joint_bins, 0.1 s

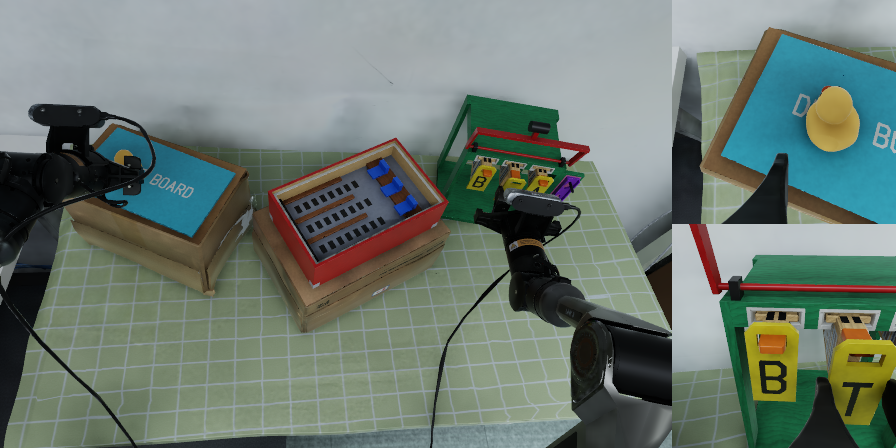R joints -9 105 -44 -6 -43 4, 479 -375 182, 96 -12 -25, -12 -99 -1, 33. L joints 1 89 -75 0 40 0, 430 301 252, 62 1 -78, 1 -100 0, 80. Camera 5 2 849, 51 -7 -86, 1 -100 9

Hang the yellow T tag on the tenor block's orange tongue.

127 128 128 127 128 129 66 128 128 128 128 128 128 204
